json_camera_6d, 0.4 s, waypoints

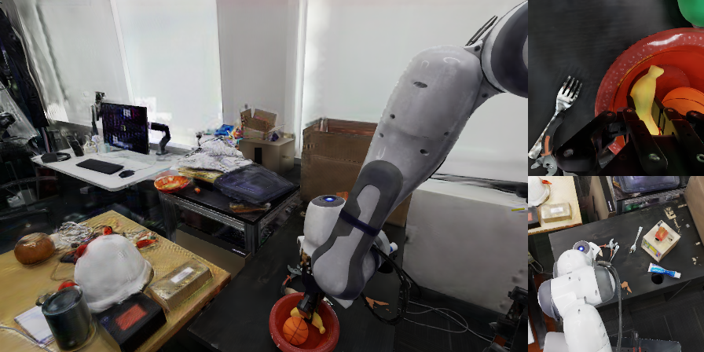R 127 368 680, -1 93 38, -61 29 -74, 25. Camera 653, 0 -92 -38
{"arm": {"position": [0.127, 0.368, 0.680], "rotation": [0.792, 0.236, -0.563, -0.611, 0.295, -0.735], "gripper": 0.025}}

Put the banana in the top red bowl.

{"arm": {"position": [0.127, 0.369, 0.686], "rotation": [0.775, 0.246, -0.583, -0.633, 0.296, -0.716], "gripper": 0.000}}
